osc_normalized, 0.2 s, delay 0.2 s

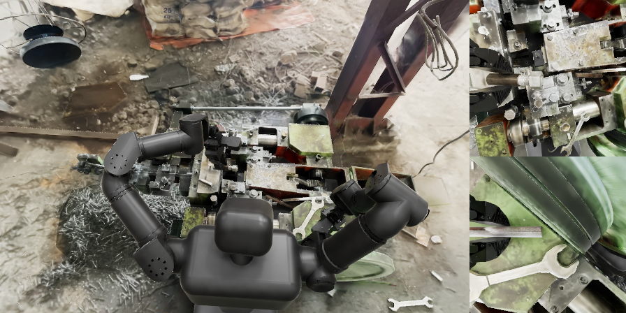R 223 -362 26, 0 0 -100, 76 65 0, 17. L 432 99 154, -6 -25 -97, -97 22 0, 21. Camera -179 20 1173, 55 2 -84, 6 -100 1

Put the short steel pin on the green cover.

[0.003, -0.001, -0.001, -0.006, -0.004, -0.002, 0.30, 0.000, 0.000, 0.000, 0.000, 0.000, 0.000, 1.00]
